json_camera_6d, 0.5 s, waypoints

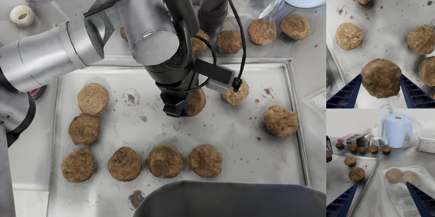R 450 84 533, -33 -76 56, 94 -30 14, 103. L 65 -20 642, 37 41 84, -34 90 -29, 73. Camera 698, 0 -32 -95
{"right": {"position": [0.450, 0.084, 0.533], "rotation": [-0.061, -0.573, -0.818, 0.942, -0.303, 0.142], "gripper": 0.103}, "left": {"position": [0.065, -0.020, 0.642], "rotation": [0.866, 0.180, -0.467, -0.340, 0.896, -0.286], "gripper": 0.073}}

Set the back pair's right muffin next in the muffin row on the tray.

{"right": {"position": [0.450, 0.084, 0.533], "rotation": [-0.061, -0.573, -0.818, 0.942, -0.303, 0.142], "gripper": 0.103}, "left": {"position": [0.190, 0.106, 0.606], "rotation": [0.837, 0.298, -0.458, -0.455, 0.845, -0.281], "gripper": 0.072}}
